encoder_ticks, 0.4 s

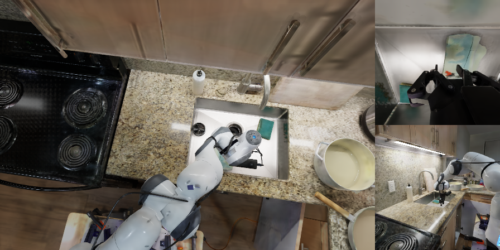R joints -37 65 -7 -69 10 134 -45, 546 -497 -92, 0 0 -100, 1 100 0, 60. Camera 294 -253 1131, 30 3 -95, 12 -99 0
1623,2791,1972,1258,2161,3578,1537,60

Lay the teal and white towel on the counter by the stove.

1624,2788,1973,1251,2162,3583,1536,60
